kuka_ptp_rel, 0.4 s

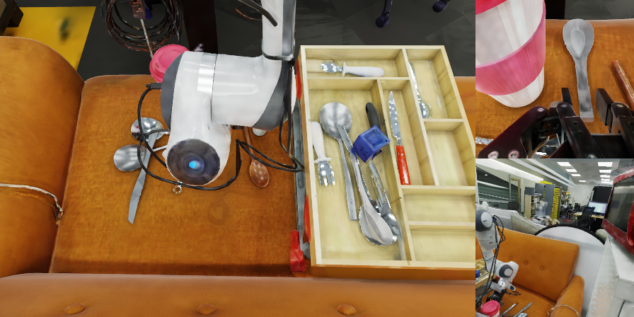R joints 6 86 -8 -83 19 121 -6, 355 -6 45, -70 12 -70, 19 98 -2, 31. Camera 776 -18 634, -45 7 -89, 17 99 0

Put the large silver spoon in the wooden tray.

PTP_REL {A1 -0.20, A2 0.75, A3 0.35, A4 0.11, A5 -0.05, A6 0.85, A7 -0.32}
